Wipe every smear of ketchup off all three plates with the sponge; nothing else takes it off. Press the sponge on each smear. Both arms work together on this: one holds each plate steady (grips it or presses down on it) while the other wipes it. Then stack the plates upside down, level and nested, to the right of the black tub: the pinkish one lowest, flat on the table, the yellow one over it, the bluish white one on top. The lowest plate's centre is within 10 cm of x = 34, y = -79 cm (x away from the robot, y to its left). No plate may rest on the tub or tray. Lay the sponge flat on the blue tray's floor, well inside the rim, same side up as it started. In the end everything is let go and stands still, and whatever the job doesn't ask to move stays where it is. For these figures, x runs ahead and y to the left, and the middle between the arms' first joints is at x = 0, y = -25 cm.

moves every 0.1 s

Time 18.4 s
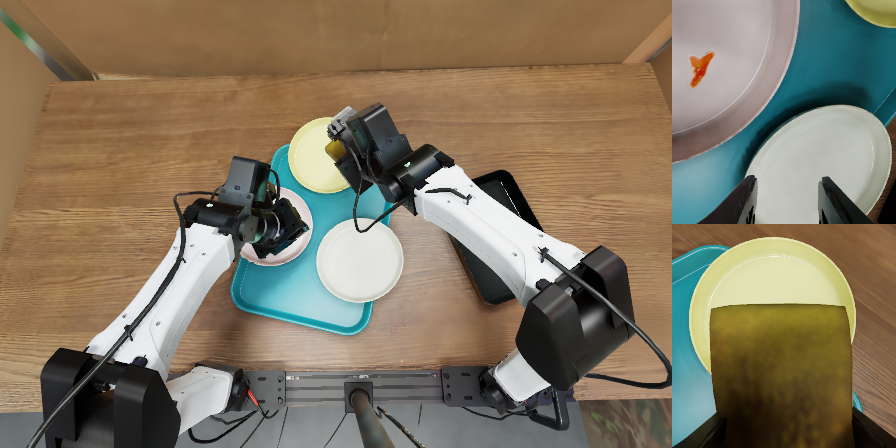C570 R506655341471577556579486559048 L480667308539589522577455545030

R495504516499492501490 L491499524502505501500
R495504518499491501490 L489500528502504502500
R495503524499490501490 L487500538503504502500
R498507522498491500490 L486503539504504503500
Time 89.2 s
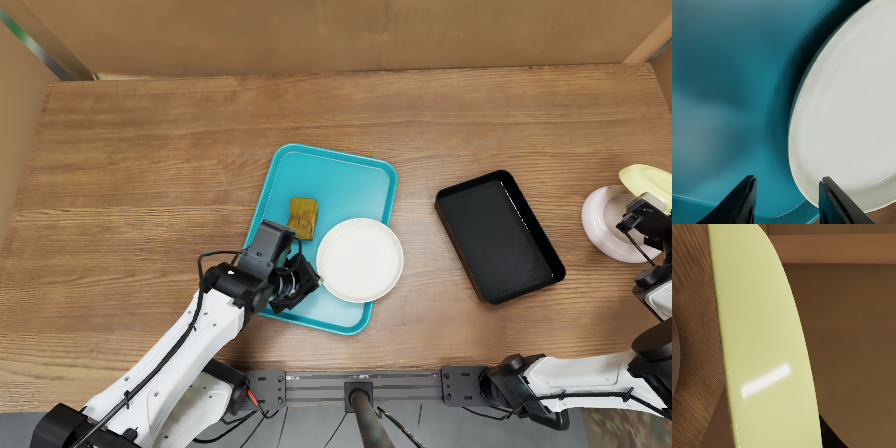C570 R659655319542523588514403519014 L487679284542589515575456550031

hold
hold
hold
R499507500502500499490
R497515500504500498490
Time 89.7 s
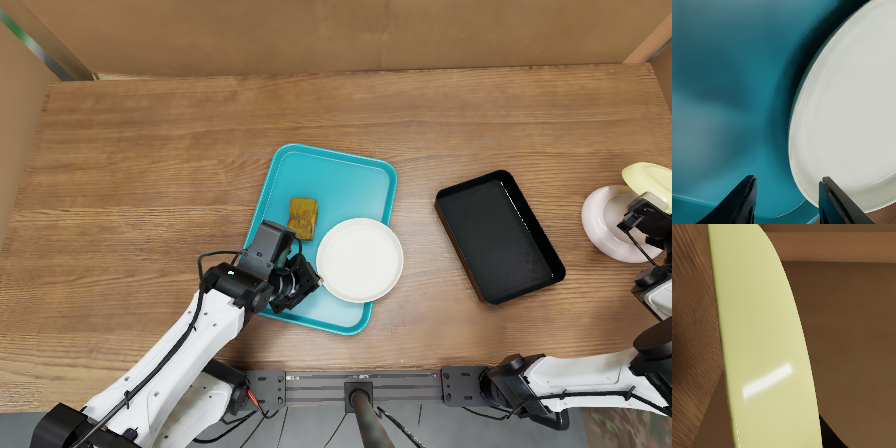C570 R660654320543519588510402516014 L487679284542589515575456550031

R494528499504500499490
R492541498503500502490
R492545498503500503490 L502503501
R493543498502500504490 L503506502
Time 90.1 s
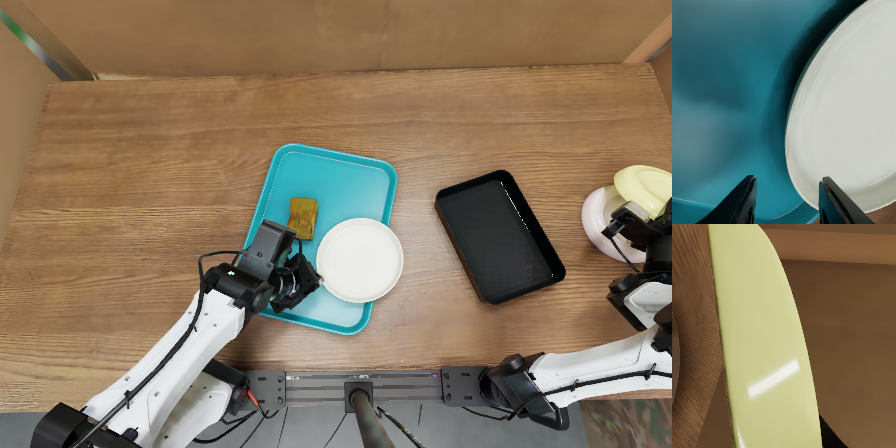C570 R660662320544511589504401510014 L487679284543589516574455550031

R493533498501499505490 L502507500
R493524496500499504490 L503513500
R493515495500500503490 L505516501
R493514494500500503490 L505518501
